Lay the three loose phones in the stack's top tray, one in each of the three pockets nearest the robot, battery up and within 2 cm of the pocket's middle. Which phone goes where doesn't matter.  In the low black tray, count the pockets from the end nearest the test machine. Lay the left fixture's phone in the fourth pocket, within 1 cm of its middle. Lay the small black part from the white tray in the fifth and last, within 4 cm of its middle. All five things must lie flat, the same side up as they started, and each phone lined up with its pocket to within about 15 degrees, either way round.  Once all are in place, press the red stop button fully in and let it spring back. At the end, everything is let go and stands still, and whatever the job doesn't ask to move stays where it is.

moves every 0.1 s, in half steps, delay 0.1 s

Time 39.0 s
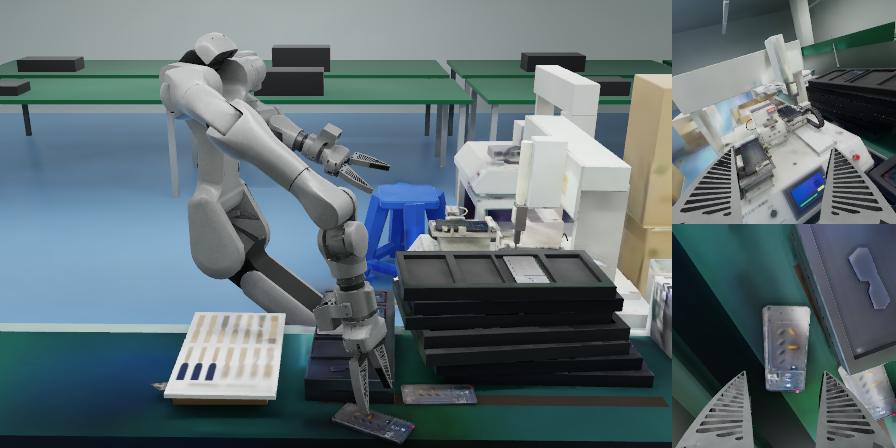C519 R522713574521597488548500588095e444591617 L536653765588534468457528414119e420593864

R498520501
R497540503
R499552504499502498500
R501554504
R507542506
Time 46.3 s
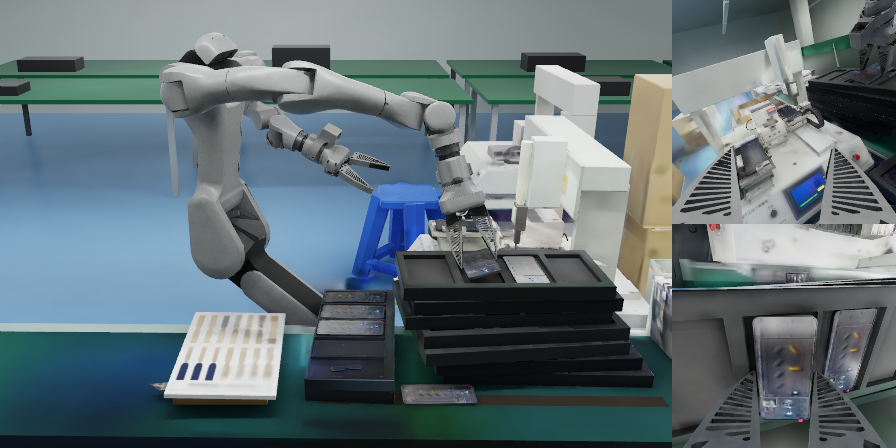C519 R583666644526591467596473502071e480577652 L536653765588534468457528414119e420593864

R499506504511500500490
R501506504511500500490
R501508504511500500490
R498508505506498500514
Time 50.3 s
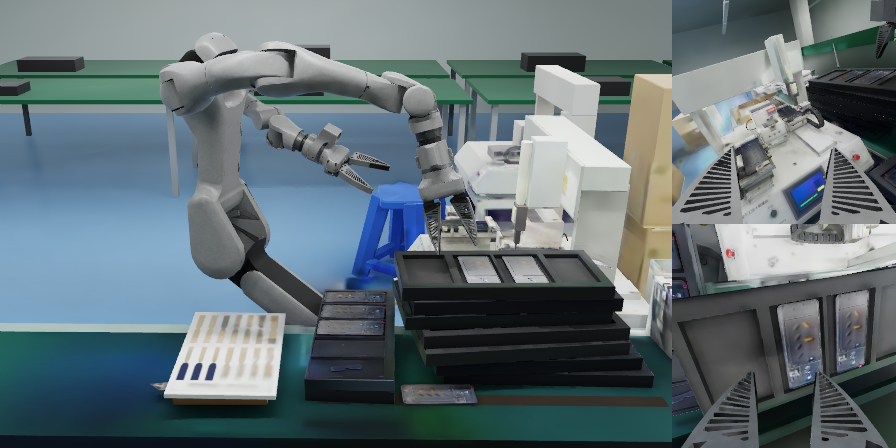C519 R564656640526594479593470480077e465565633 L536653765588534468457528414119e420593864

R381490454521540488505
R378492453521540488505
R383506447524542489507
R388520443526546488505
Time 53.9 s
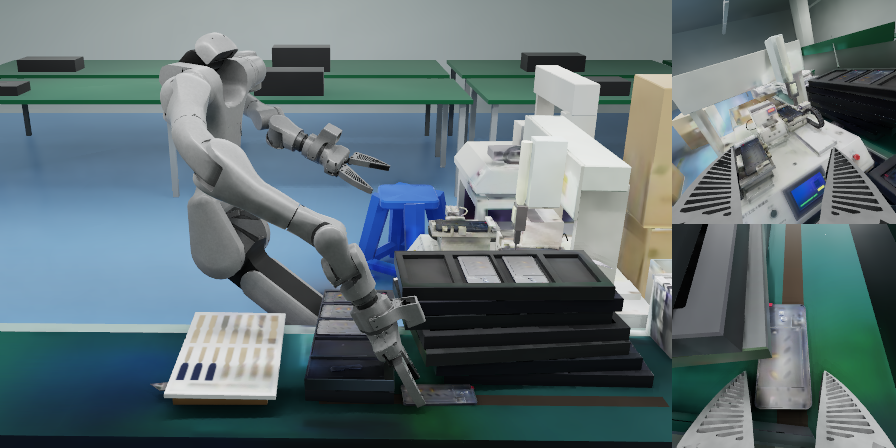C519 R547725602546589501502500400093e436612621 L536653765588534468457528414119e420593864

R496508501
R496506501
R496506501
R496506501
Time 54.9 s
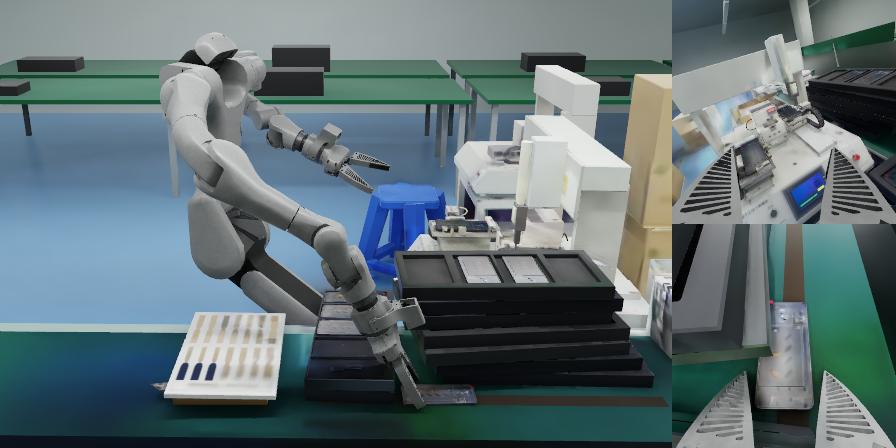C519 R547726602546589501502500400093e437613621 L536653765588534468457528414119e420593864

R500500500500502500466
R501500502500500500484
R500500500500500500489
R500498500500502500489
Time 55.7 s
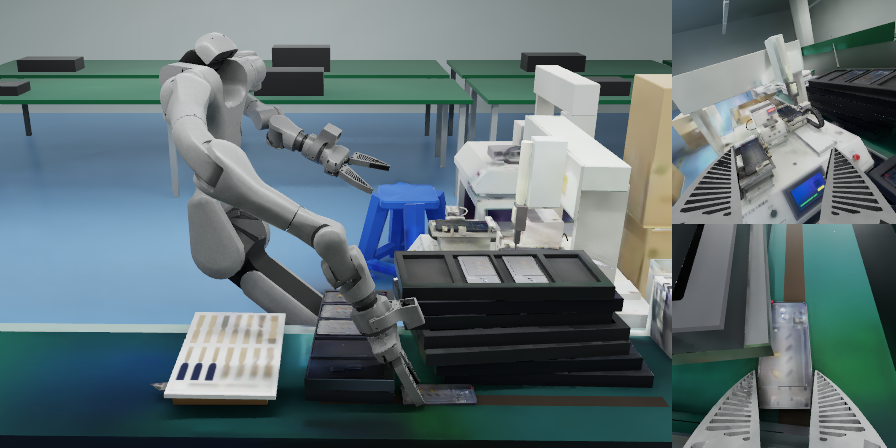C519 R547726602546589501502500400072e437613621 L536653765588534468457528414119e420593864

hold
R500488477
R501478455
R503468439
R504466441
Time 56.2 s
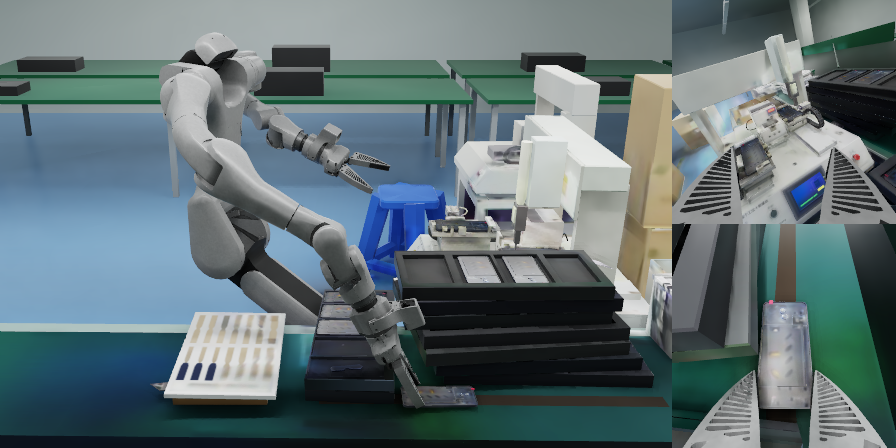C519 R546723595546589501502500400072e437611620 L536653765588534468457528414119e420593864

R505436460
R505406479
R507378489498492494490
R509364490497484492490e466452472
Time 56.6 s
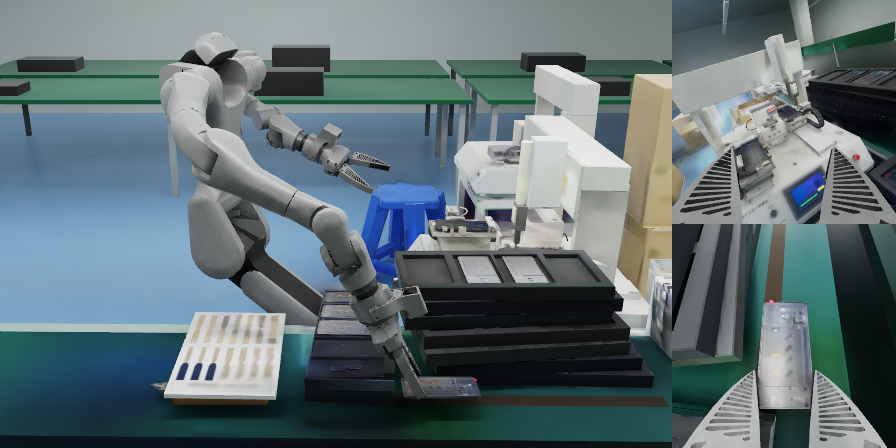C519 R546705591547589502506499400071e435603617 L536653765588534468457528414119e420593864

R508358493495478493490e468456478
R501366497495474493490
R501364497495472491490
R507358495496472489490
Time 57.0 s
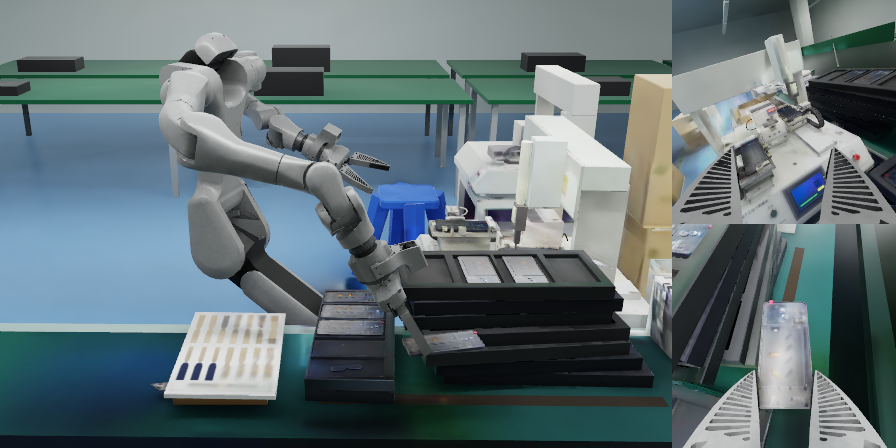C519 R546679590549587509525496403071e430594613 L536653765588534468457528414119e420593864

R508360505494464489490
R512362515493458488490
R517382534493450486490e497482497
R517406547490446484490e504494499
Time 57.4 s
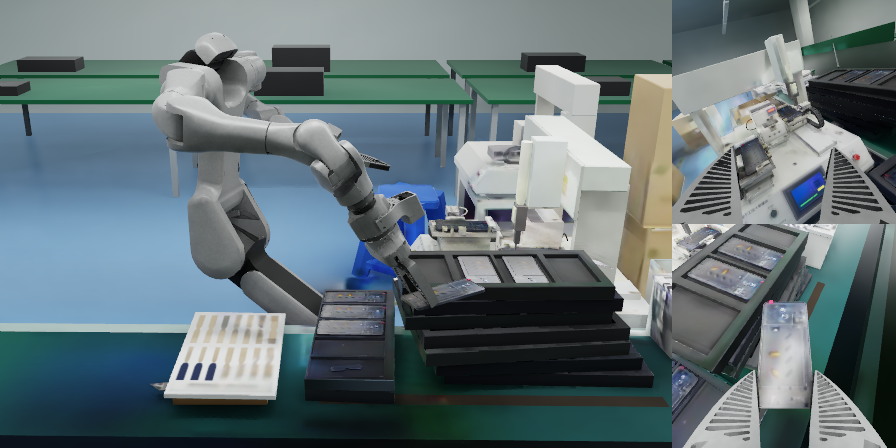C519 R547656593551584519549489413071e428589611 L536653765588534468457528414119e420593864

R511448564493444486490
R510470569493442486490
R516484573490442484490
R519496580491442486490
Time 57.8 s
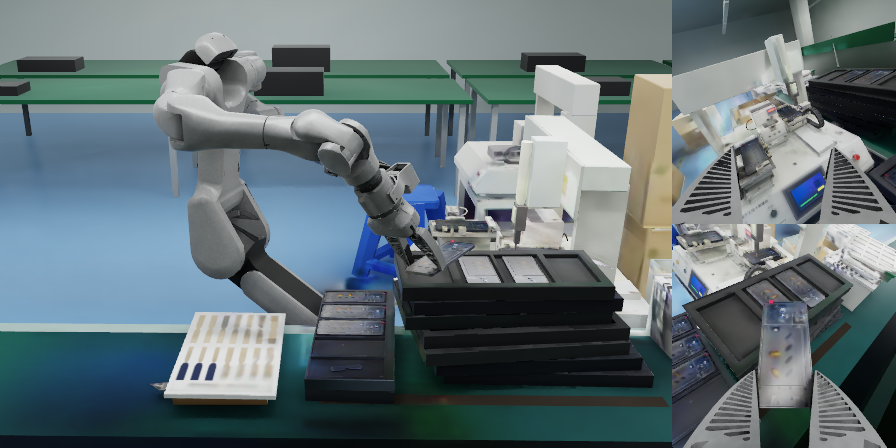C519 R549649606549581534577478440071e431589612 L536653765588534468457528414119e420593864

R516512586491442486490
R518520589491442486490
R516528590491442486490
R518530591493442486490
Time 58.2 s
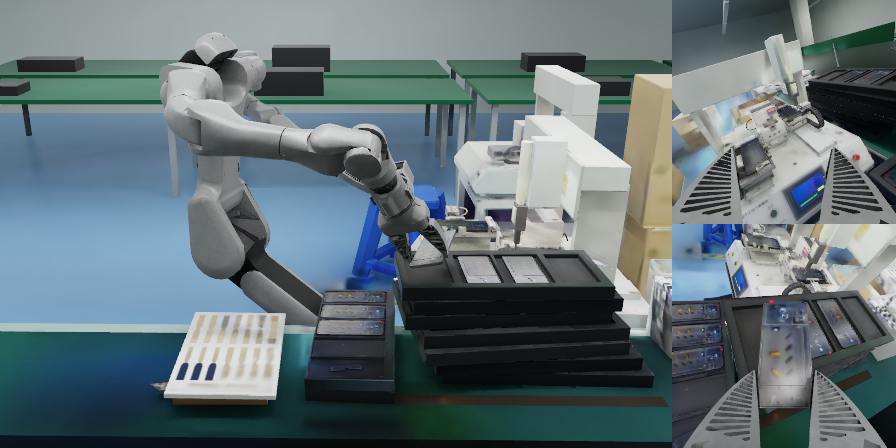C519 R552652621540579546592468476071e441592616 L536653765588534468457528414119e420593864

R515528575494454489490
R512522562495464493490
R507510536498482494490
R512488515498494494490
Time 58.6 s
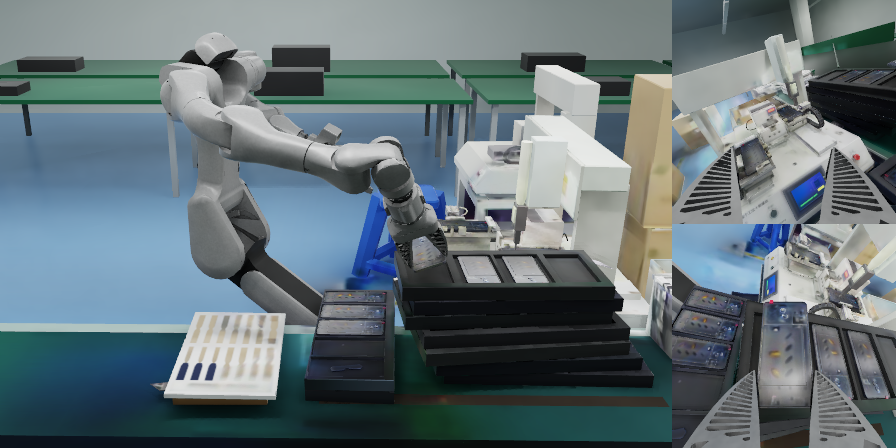C519 R553658632531579552593463500072e452596622 L536653765588534468457528414119e420593864

R508486504e505500502
R503496501e508504505
R497504503
R496504501
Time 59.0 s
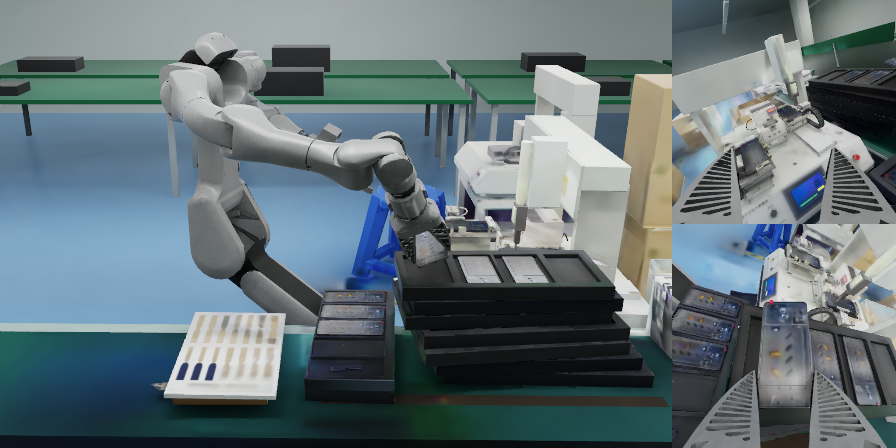C519 R553657633532579552593462500072e452595622 L536653765588534468457528414119e420593864

R501496502
R503496503
R503496501e508498505
hold
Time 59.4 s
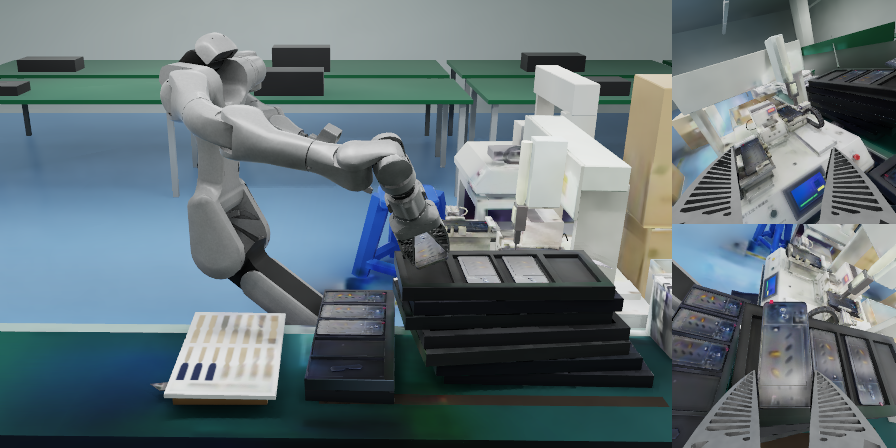C519 R554657633533579552592462500072e452595622 L536653765588534468457528414119e420593864

hold
hold
R501522502503498501490
R499542503504498501490
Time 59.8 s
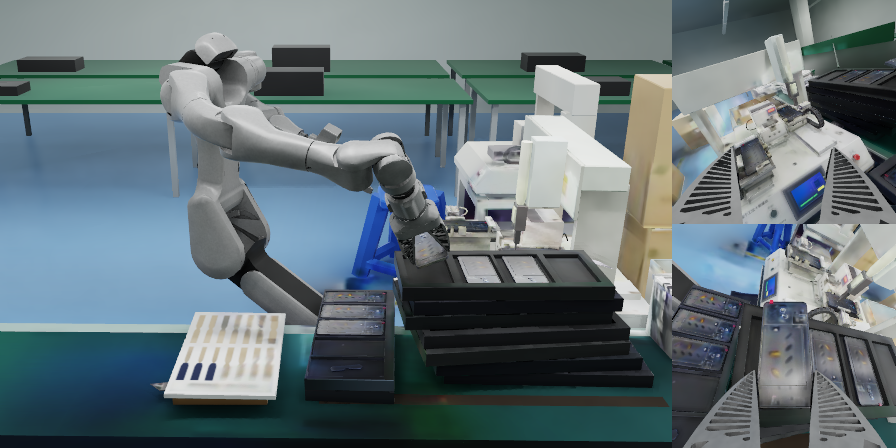C519 R554658632533578553592462500072e453597623 L536653765588534468457528414119e420593864

R498544505
R498536505
R501522502
R502512499
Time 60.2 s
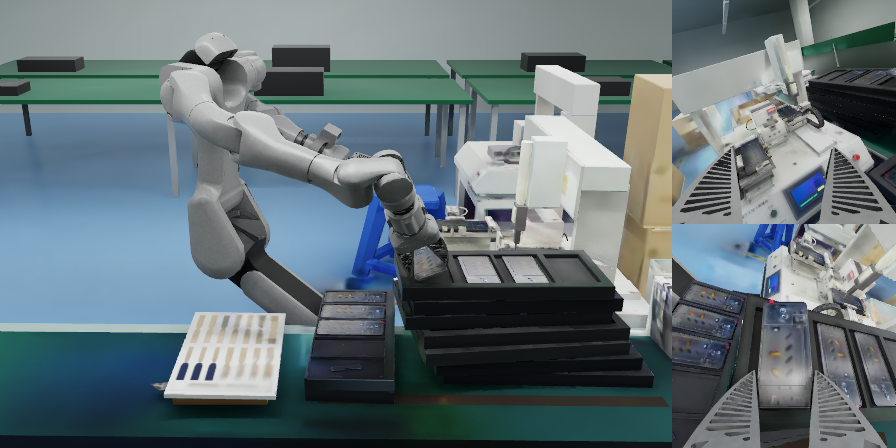C519 R554665633532578554592462500072e456600627 L536653765588534468457528414119e420593864

R500508494
R500502489
R504496488
R503494490
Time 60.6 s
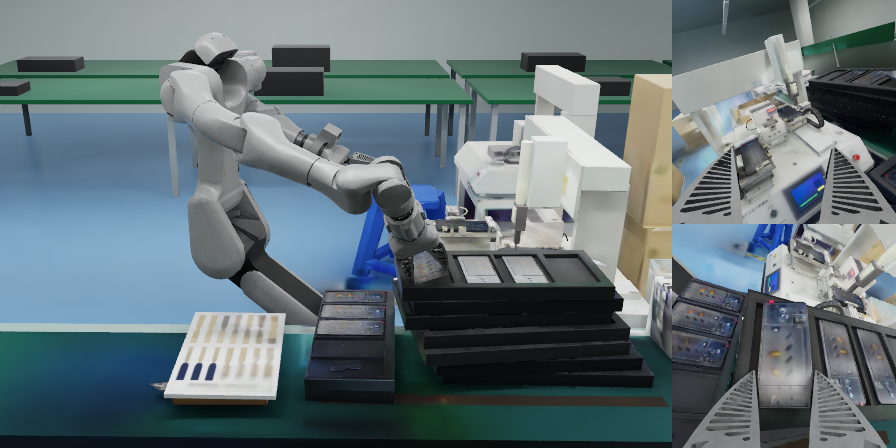C519 R553666631533578553592462499072e458600628 L536653765588534468457528414119e420593864

R504494494496498499490
R502496495492498501490
R501496497489498500490
R502492495489500500490e458446454
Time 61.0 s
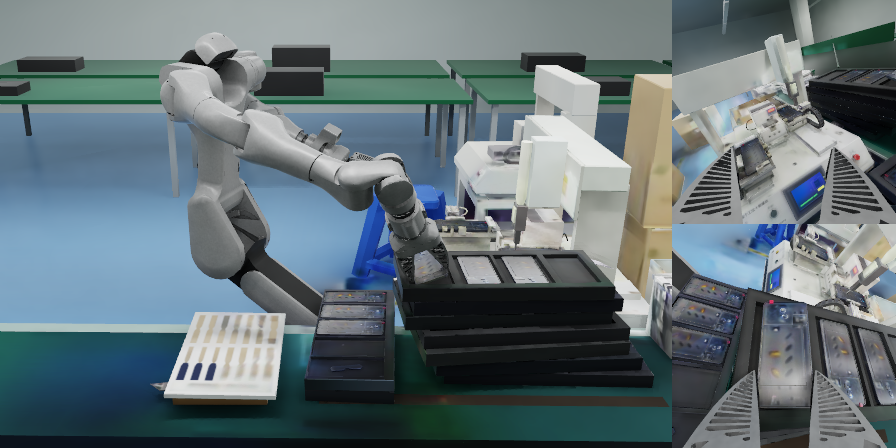C519 R553667631532581550593462502072e456597625 L536653765588534468457528414119e420593864

R502492493493502498514e476462475
R502490493496500499507
R500494494
R499500496
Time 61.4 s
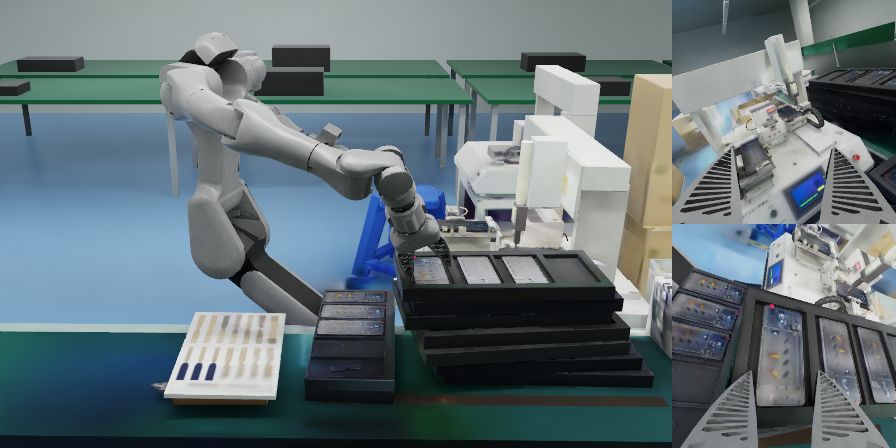C519 R554665630532582548592462503079e452592622 L536653765588534468457528414119e420594864

hold
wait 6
R500482500 L518506504501496508500
R500464500 L536512506500492517500
R489444487498502501500 L558506507501488519491
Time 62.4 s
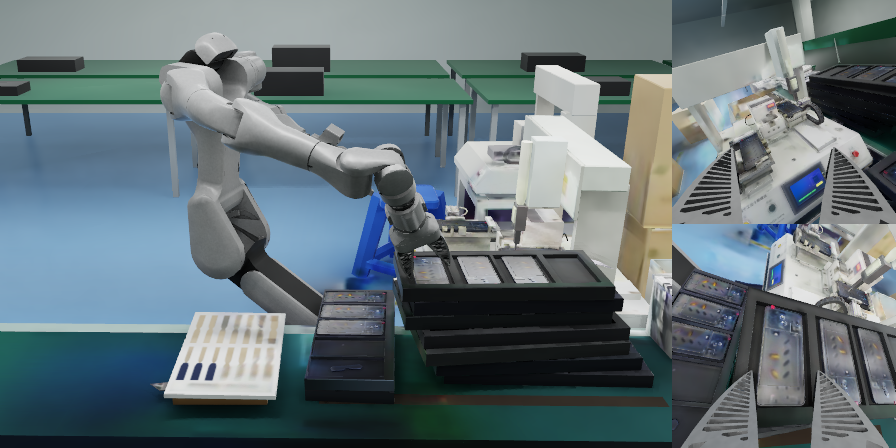C519 R553663631531582548593462504078e451590621 L538656766586541470458524413119e424599863

R475434477494502502500 L571504508501486521491
R478448476494502502500 L562490505502492512500
R469476467492500503500 L562486505502492510496
R448500457488500509500 L558498507501490515495
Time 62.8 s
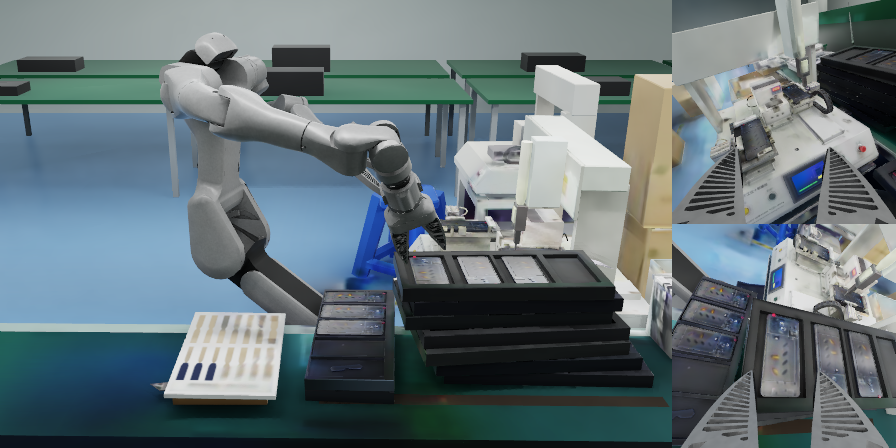C519 R548654627530584545593464505078e446584617 L547660768580555477461518409108e436613860

R439506450486500509500 L565494508501490515500
R462498465491502503500 L550492507501494508500
R459500464491502503506e467470486 L548494508503494508500e598360528
R450504457488500507506e465466487 L545510507502492516500e615294524
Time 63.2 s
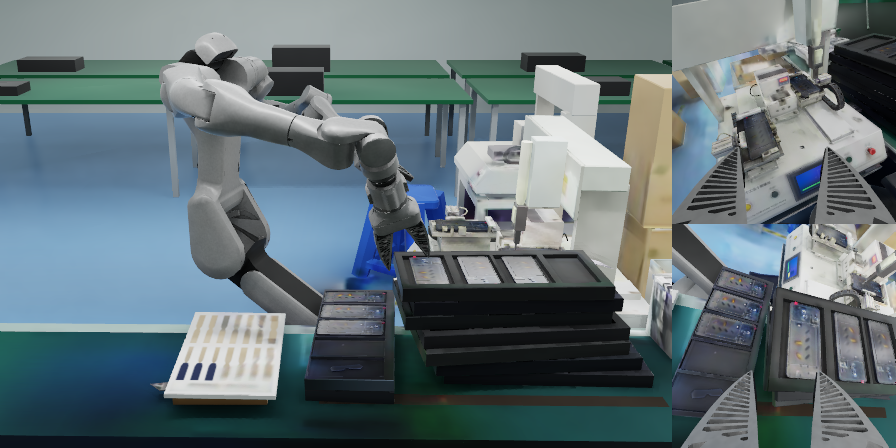C519 R537657620524589539595471508080e439580614 L557659769577561480465514407104e455609858

R451490454487498505500 L550524507504490522500e623312498
R467492469491498503500 L536520504504494518500e582394481
R460500468491500505500 L539512507505494513492
R447504460488500507500 L543514508502492516492
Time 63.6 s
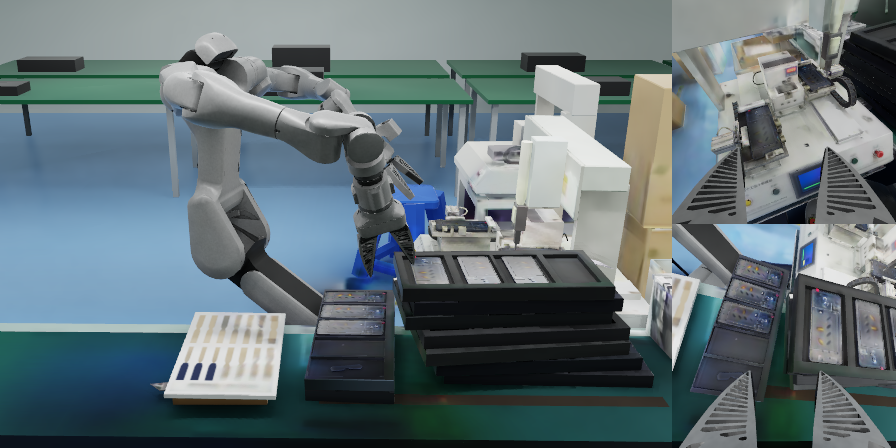C519 R528657613520592532596475511083e433576612 L564664771568572486469510406100e471585858

R440504452488500507500 L556510507501490519500
R462500467491502503500 L542504504500492513500
R460502466491502503506e473476497 L562476501500492506500
R449504459489500506506e471472496 L571476502499490509500
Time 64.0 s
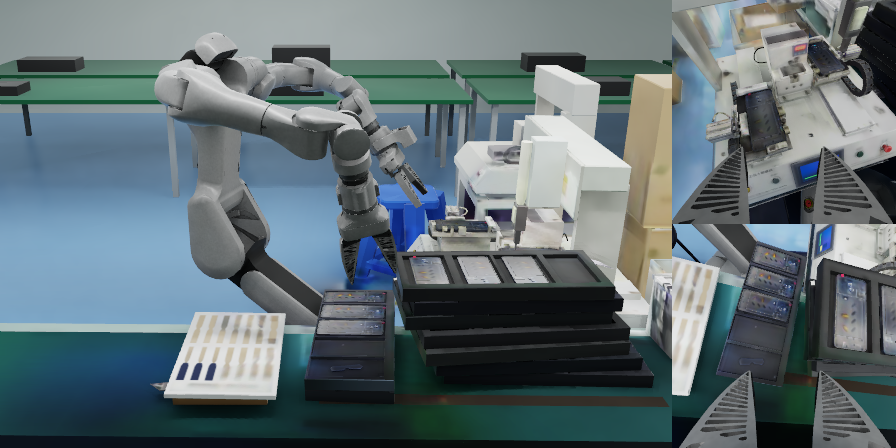C519 R517660606515596526597481513085e427574611 L568672772558581490473507404095e481579853

R453490453487498505500 L582474502498488513500
R470492471490498502500 L575466500499490509500e559472476
R461500469491500503500 L584466501500488511496e570464470
R449504459488500507500 L591468503499486515500e584452456
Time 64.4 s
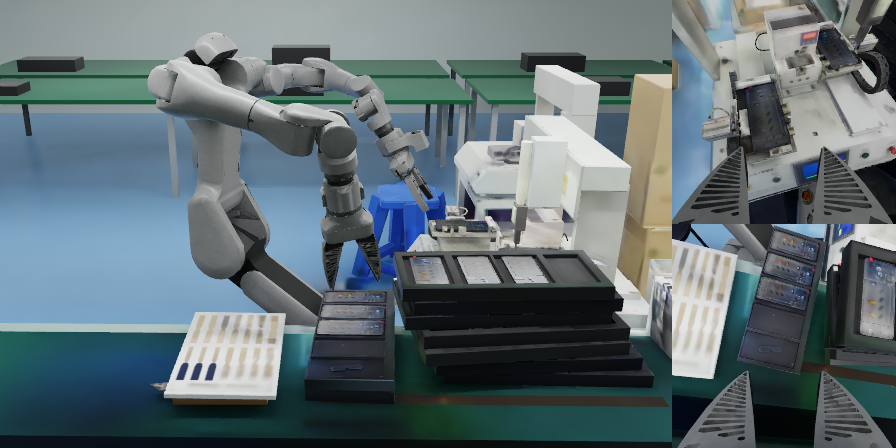C519 R507660598511598517598486516088e421571610 L575676774550586492477505403093e490578849

R442504453488500507500e468480499 L599470502499484520500e601438439
R463500469491502503500e479474501 L592466500500486517500e588440442
R475488467490500502506 L599466502501486519500e593440430
R461494459487498505506 L606466506501484521500e595444416
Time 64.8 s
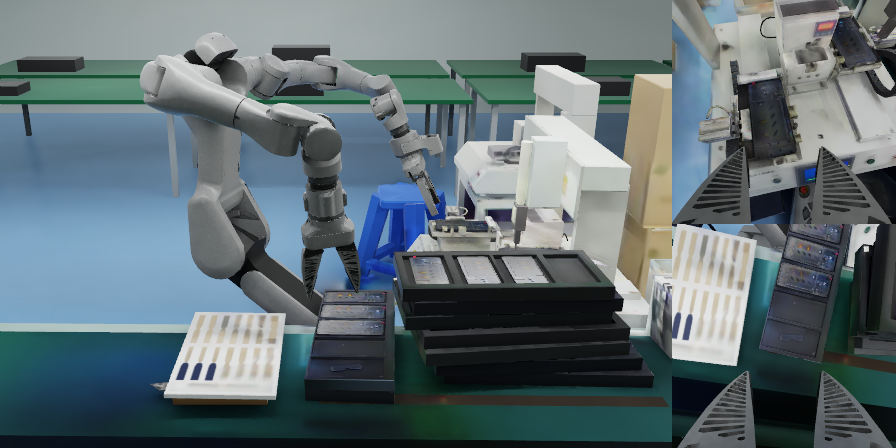C519 R499661592507599511598491516090e416569610 L580679775540591495482502402091e499575843

R443504455488498507500 L608466505503486520500e590450408
R464500473492500503500 L587456494501492508500e560460431
R475500479494500502500e486476503 L557478488499494509500
R475500479492500503500e490472502 L541504496498492513500
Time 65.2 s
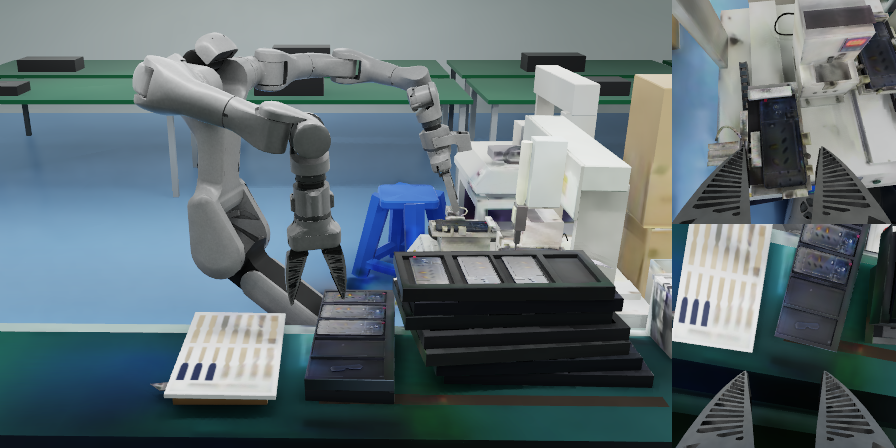C519 R488664585501600505598498517093e412568610 L595676777529596499490502400091e513569829

R492484479493500498500 L537512497499494515500
R494490483496500499500 L526512497498496513500e537482427
R489500487 L519508495499498509500e527476439
R487502488496500501500 L527490492499498504500
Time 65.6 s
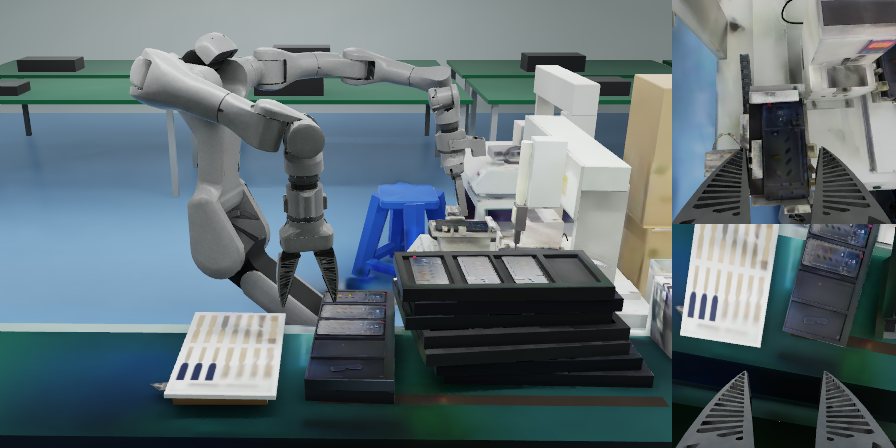C519 R486662583502600503598498518093e410566611 L601680778520598500494501400091e519568817

R487500488 L521494492499498504500
R492498490496500501500e496488501 L511504496499498504500
R492500490e498486501 L508506497499498504500
R500494494 L506508500500498506500e514490444
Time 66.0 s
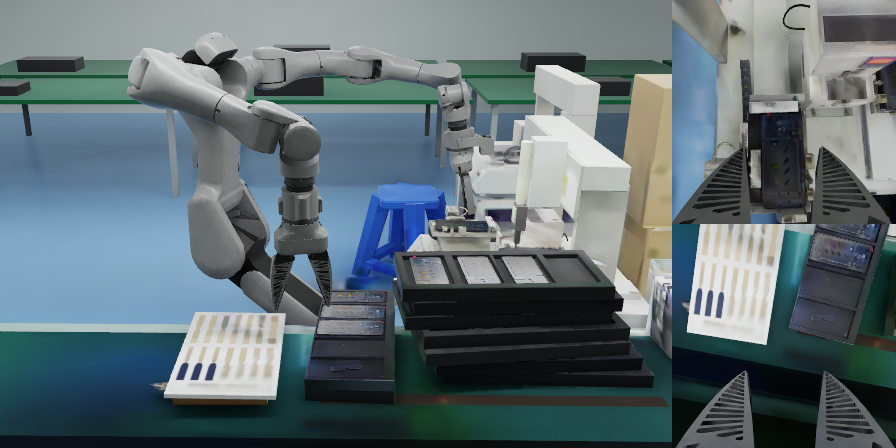C519 R483663581500600500598500518093e409566611 L604679777518598500496500400091e523566807

R499496496 L506508500e513490436
R496498495498500501500 L516492490499500503500
R496500495 L514490491
R499500496 L503500497
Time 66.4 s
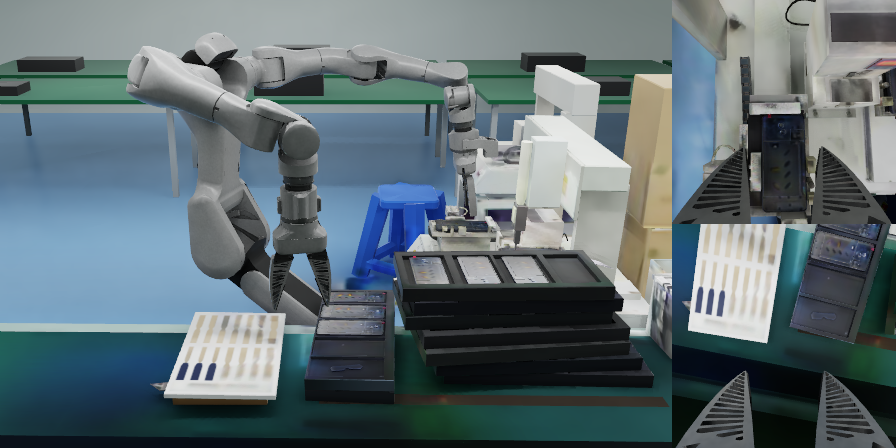C519 R483663581500600500598500518093e409565611 L606680777514599500497500400091e524565798

R499500496
R498498494
R498498494
hold
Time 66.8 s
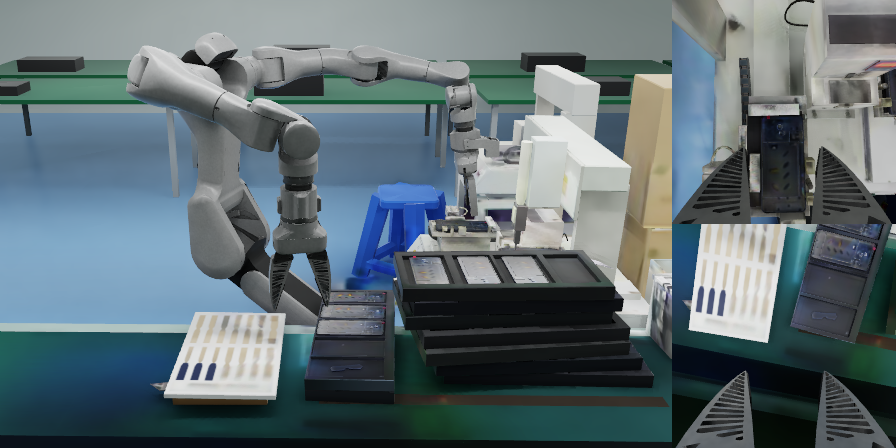C519 R483662580500600500598500518093e409565611 L606681777514599500497500400091e525566795

hold
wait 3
L509516501500498500500
L517534500
L510548498
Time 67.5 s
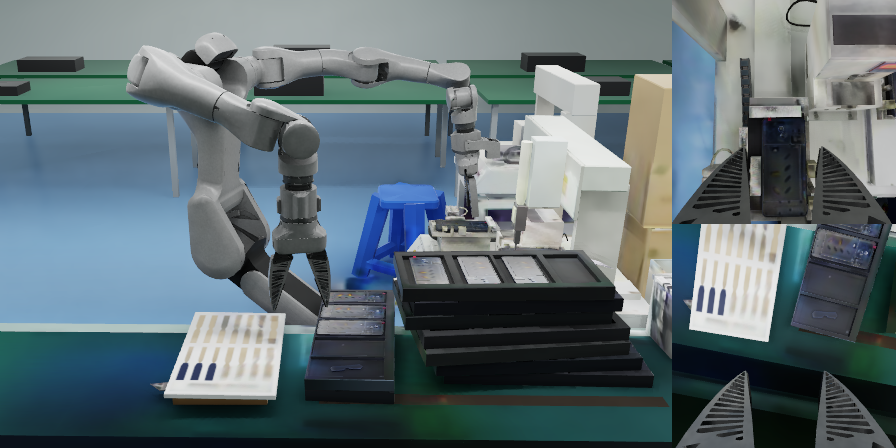C519 R483662580500600499598500518093e409565611 L608684778515599500498500400091e525568791

L502554493501498502500
L501546496
L501538497
L504522499
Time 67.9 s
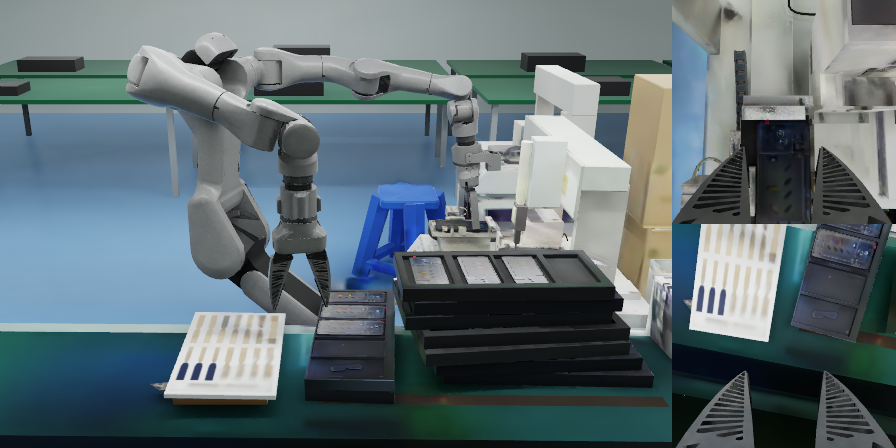C519 R483662580500600499598500518093e409565611 L608693777514599500499500400091e526574782

L504512499
L504504499
L504502501
L504500501
